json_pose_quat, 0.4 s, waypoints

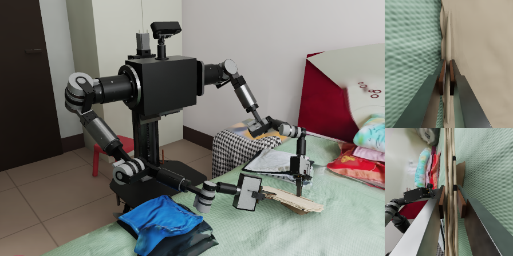R 738 92 81, 42 85 -31, 10 -38 -92, 15. L 754 279 26, 35 -45 -82, 7 -86 50, 5. Base. Camera 1386 -880 798, -73 60 -34, 63 77 0
{"right": {"position": [0.738, 0.092, 0.081], "rotation": [0.551, -0.804, 0.080, -0.208], "gripper": 0.015}, "left": {"position": [0.754, 0.279, 0.026], "rotation": [0.252, 0.951, 0.077, 0.161], "gripper": 0.005}, "base": [0.000, 0.000, 0.000]}

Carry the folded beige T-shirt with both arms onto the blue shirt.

{"right": {"position": [0.738, 0.093, 0.082], "rotation": [0.550, -0.804, 0.083, -0.209], "gripper": 0.000}, "left": {"position": [0.754, 0.279, 0.027], "rotation": [0.251, 0.951, 0.077, 0.160], "gripper": 0.000}}
